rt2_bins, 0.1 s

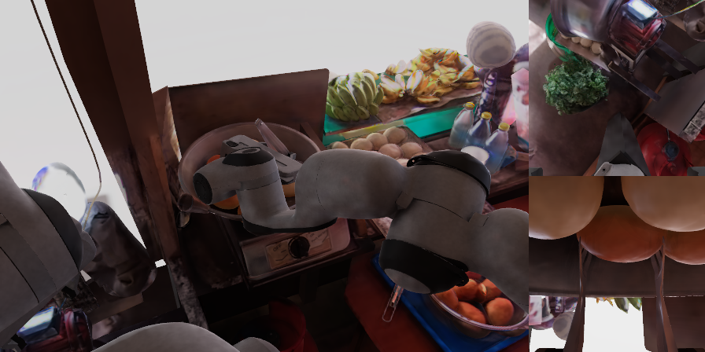R 633 62 248, 62 -74 -26, 76 64 0, 55. L 154 512 408, 0 -1 -100, 75 -66 0, 78. Camera -242 279 983, 72 -15 -67, -20 -98 0

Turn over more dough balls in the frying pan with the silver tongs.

0 130 126 137 133 133 128 77 128 128 128 128 128 128 0
